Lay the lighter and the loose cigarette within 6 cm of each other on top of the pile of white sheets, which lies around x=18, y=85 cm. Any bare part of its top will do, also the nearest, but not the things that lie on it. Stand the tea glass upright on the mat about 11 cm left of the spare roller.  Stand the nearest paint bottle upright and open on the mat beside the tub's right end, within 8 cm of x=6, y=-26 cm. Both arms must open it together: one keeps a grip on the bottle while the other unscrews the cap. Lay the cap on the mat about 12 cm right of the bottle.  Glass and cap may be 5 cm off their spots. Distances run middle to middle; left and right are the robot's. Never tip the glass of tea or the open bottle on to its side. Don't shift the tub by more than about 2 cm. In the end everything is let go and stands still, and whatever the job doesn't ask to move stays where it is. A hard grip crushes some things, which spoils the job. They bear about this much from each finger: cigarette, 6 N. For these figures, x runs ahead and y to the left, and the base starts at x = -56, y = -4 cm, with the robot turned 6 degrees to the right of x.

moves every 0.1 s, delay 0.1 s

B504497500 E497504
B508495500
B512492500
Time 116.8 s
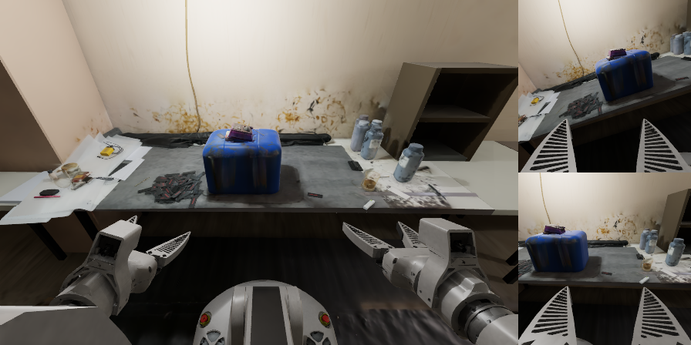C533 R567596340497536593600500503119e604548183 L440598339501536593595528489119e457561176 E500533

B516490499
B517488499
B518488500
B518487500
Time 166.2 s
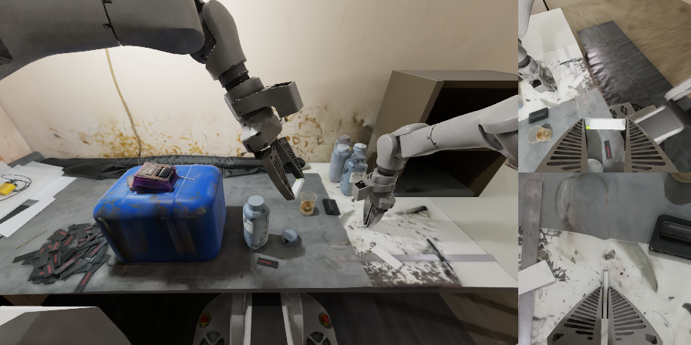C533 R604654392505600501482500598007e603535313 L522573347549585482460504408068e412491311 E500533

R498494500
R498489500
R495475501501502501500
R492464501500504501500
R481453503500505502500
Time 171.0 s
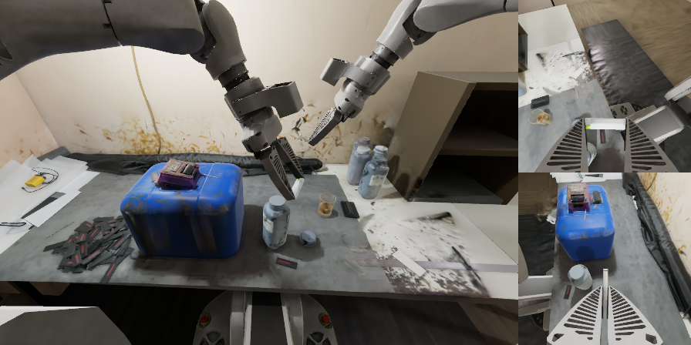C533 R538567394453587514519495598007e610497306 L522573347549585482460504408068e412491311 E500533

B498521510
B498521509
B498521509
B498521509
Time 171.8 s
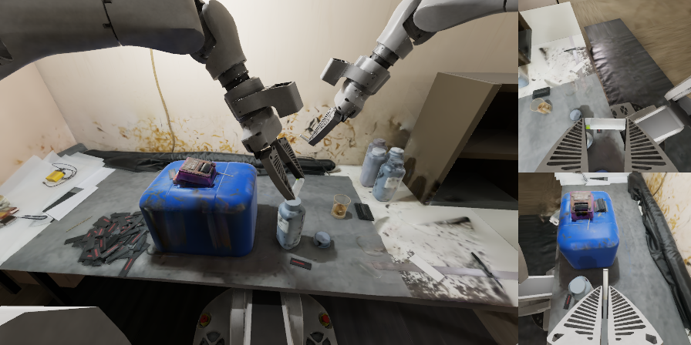C533 R538567394453587514519495598007e610497306 L522573347549585482460504408068e412491311 E500533

B500522510
B500522509
B500522509
B500521510
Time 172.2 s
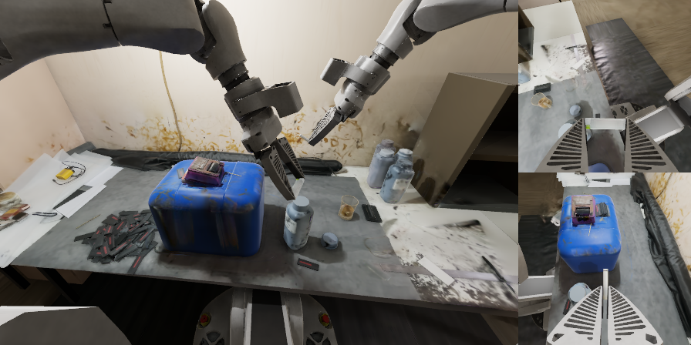C533 R538567394453587514519495598007e610497306 L522573347549585482460504408068e412491311 E500533

B501521510
B501521510
B501521509
B501521509
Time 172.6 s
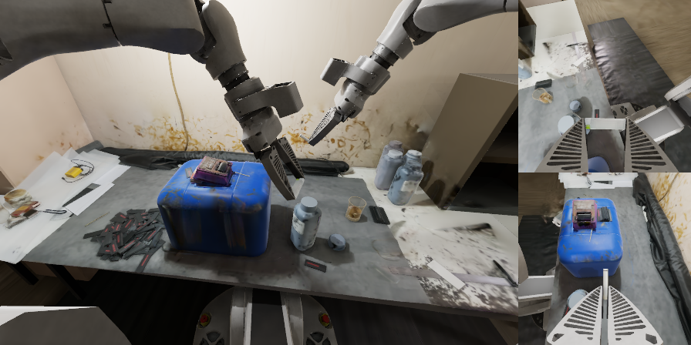C533 R538567394453587514519495598007e610497305 L522573347549585482460504408068e412491311 E500533

B501521510
B500521510
B500521510
B500522510
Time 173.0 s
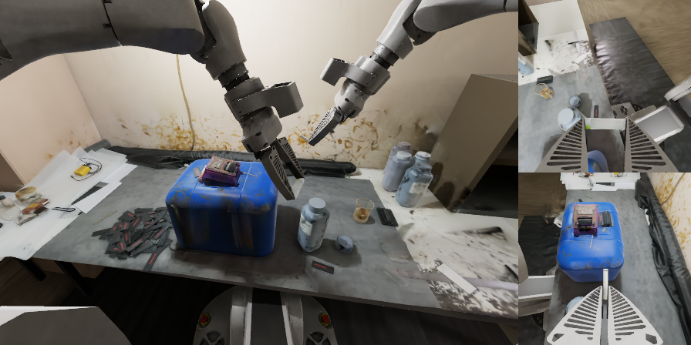C533 R538567394453587514519495598007e610497305 L522573347549585482460504408068e412491311 E500533

B501522509
B501522509
B501522509
B501521510
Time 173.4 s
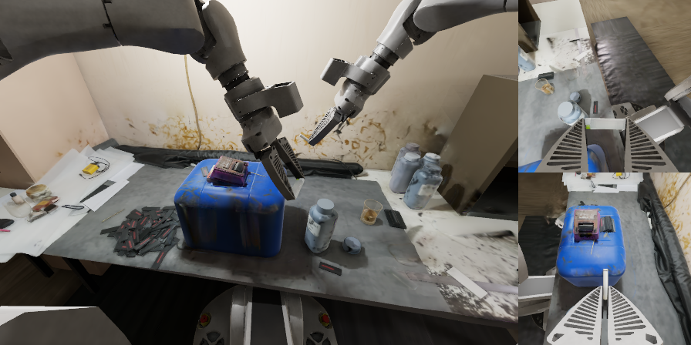C533 R538567394453587514519495598007e610497305 L522573347549585482460504408068e412491311 E500533

B501521510
B501521510
B501521510
B501521509
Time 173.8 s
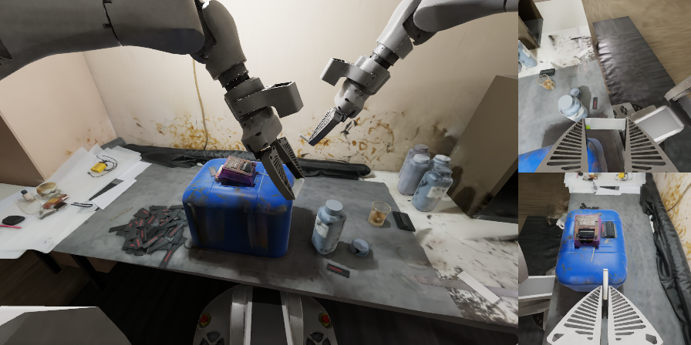C533 R538567394453587514519495598007e610497305 L522573347549585482460504408068e412491311 E500533

B502521510
B502521509
B503521510
B503521510
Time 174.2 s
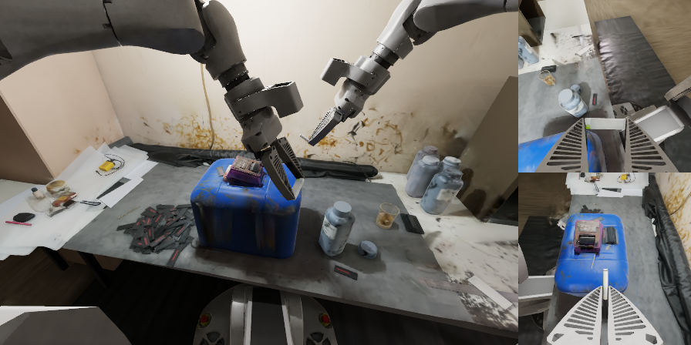C533 R538567394453587514519495598007e610497306 L522573347549585482460504408068e412491311 E500533

B503521510
B503521510
B503521509
B503521509
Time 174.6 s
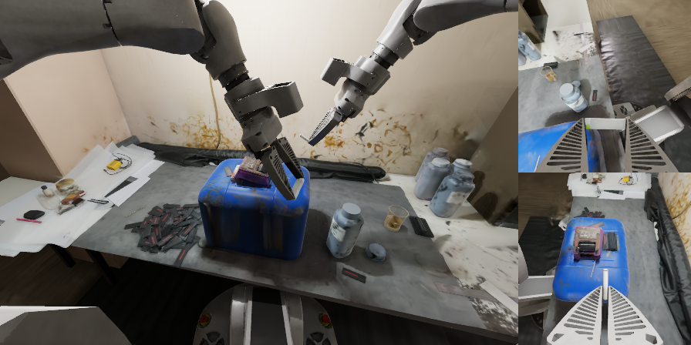C533 R538567394453587514519495598007e610497305 L522573347549585482460504408068e412491311 E500533

B503521510
B504521510
B504521510
B504521510
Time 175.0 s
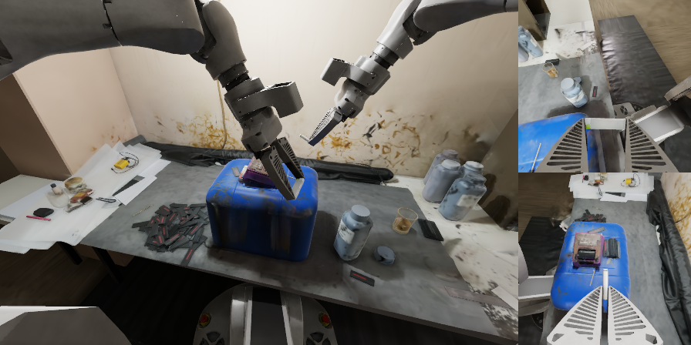C533 R538567394453587514519495598007e610497305 L522573347549585482460504408068e412491311 E500533

B504521509
B503521509
B503521509
B503521510
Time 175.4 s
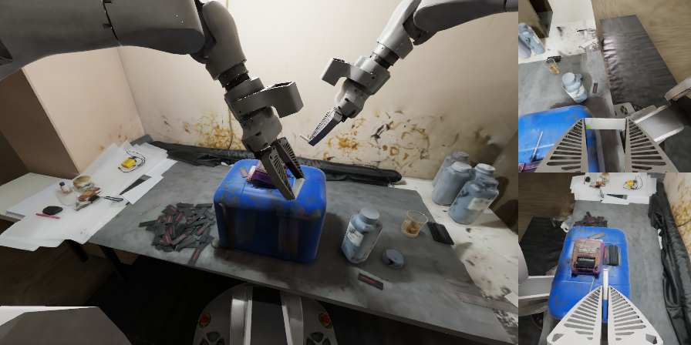C533 R538567394453587514519495598007e610497306 L522573347549585482460504408068e412491311 E500533

B503521510
B504521510
B504522510
B504522510
